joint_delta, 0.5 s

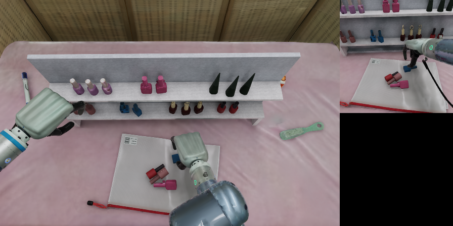R joints 115 -107 -35 -103 8 76 13, 384 -47 63, -14 59 -80, 97 24 0, 38, tips -29 93 116, -47 129 135, -43 80 86, -55 81 70, -70 83 57. L joints -63 -48 19 -103 77 69 2, 435 220 252, 11 -37 -92, 75 -57 32, 26, tips 5 94 116, 22 121 139, 25 80 89, 38 82 73, 54 83 61. Camera 222 -27 857, 36 1 -93, 2 -100 0

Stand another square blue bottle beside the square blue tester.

R458437498591511482490507t500500499i500499500r500500500 L499500501500500499500508t500500500
